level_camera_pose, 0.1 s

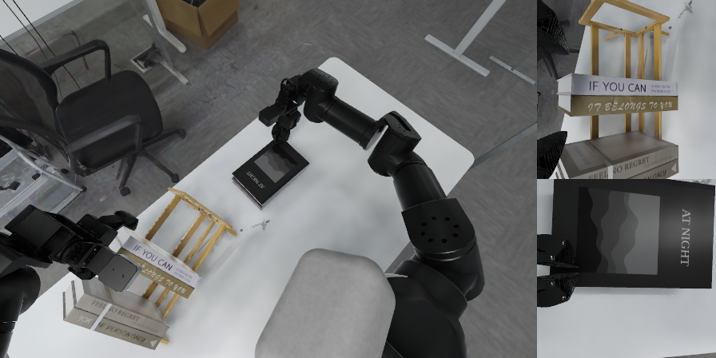R 36 923 523, -18 97 -18, -71 0 71, 6. L -346 659 92, -7 100 5, -53 1 -85, 91. Camera 1000, 0 93 37, 100 0 0
R509731381482597482429500571006 L414665273493600505447501415091

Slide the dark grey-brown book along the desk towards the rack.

R509730381482597482429500571004 L413666273492600505447500415092
